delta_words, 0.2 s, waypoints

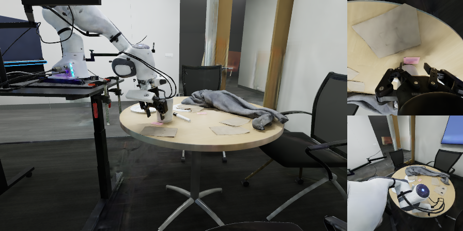R -87 297 933, 13 96 27, -88 -2 48, 76. Camera 332, 0 29 96, 100 0 0

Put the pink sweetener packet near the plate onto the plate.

R right 3 tipright 1 open 1
